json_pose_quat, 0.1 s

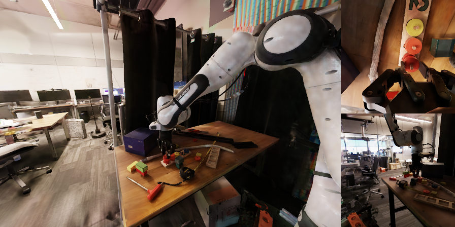R 588 93 57, 0 1 -100, -100 2 0, 35. Camera 135 471 457, 71 -66 -24, -69 -72 -3
{"arm": {"position": [0.588, 0.093, 0.057], "rotation": [0.003, -0.699, 0.715, 0.005], "gripper": 0.035}}

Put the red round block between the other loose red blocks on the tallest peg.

{"arm": {"position": [0.588, 0.092, 0.057], "rotation": [0.001, -0.700, 0.714, 0.003], "gripper": 0.005}}
